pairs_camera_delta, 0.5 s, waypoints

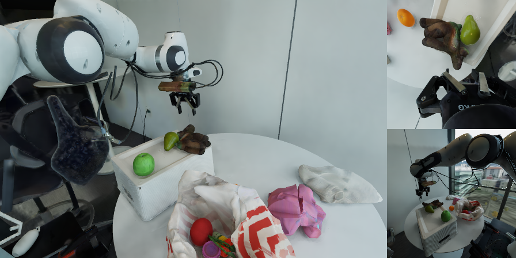R -30 -76 900, 12 85 51, -91 -12 40, 71. Camera 596, -8 -90 -43

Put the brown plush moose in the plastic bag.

position x=+12 y=+84 z=+45 rotation rx=-0.2 ry=+0.2 rz=+0.2 grip=-1
